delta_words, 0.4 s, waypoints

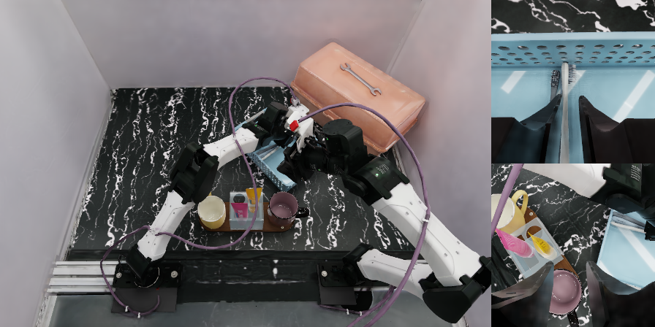R 98 659 394, -72 49 49, 57 2 82, 33. L 159 891 638, 64 59 49, 60 0 -80, 16. Camera 943, 0 86 51, 100 0 0

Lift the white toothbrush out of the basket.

R open 1 L down 22 away 2 tipnear 1 tipright 1 close 1
